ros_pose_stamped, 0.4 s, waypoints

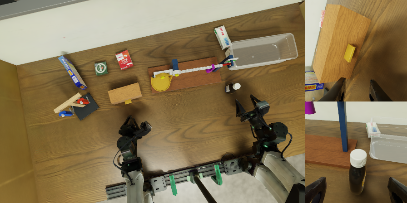R 312 -293 128, 96 10 -28, 10 -99 0, 68. L 344 244 85, 82 -12 -55, -56 -35 -75, 23. Camera 330 135 935, 9 -1 -100, -22 -97 -1
right_pose: {position: {x: 0.3121, y: -0.2928, z: 0.1280}, orientation: {x: -0.799, y: -0.042, z: -0.600, w: 0.029}}
right_gripper: {position: 0.0684}
left_pose: {position: {x: 0.3437, y: 0.2443, z: 0.0852}, orientation: {x: -0.708, y: 0.524, z: -0.418, w: 0.221}}
left_gripper: {position: 0.0229}

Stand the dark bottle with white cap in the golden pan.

right_pose: {position: {x: 0.3133, y: -0.2955, z: 0.0823}, orientation: {x: -0.810, y: -0.046, z: -0.584, w: 0.033}}
right_gripper: {position: 0.0686}
left_pose: {position: {x: 0.3456, y: 0.2360, z: 0.1480}, orientation: {x: -0.727, y: 0.435, z: -0.525, w: 0.082}}
left_gripper: {position: 0.0306}
